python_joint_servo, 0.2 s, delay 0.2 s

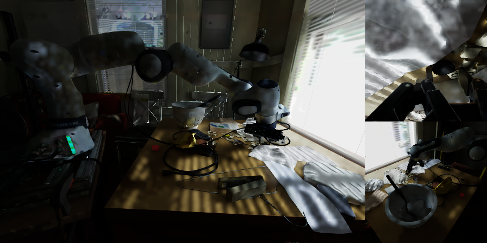R joints -17 78 -1 -43 34 140 -64, 853 -201 17, 47 23 -85, -43 90 0, 40. Camera 182 -676 324, 38 88 -28, 92 -40 2
arm.servo_j([-0.292, 1.353, -0.020, -0.756, 0.594, 2.447, -1.122])
arm.gripper.move(0.040)

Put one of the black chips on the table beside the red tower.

arm.servo_j([-0.292, 1.355, -0.020, -0.752, 0.593, 2.446, -1.116])
arm.gripper.move(0.036)
